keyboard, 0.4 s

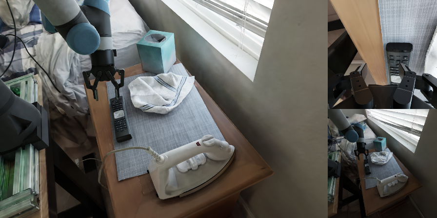R -259 493 525, -7 85 -52, 97 18 17, 58. Camera 554, -9 74 67, 99 12 0

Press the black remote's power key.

> d2 f2 w4
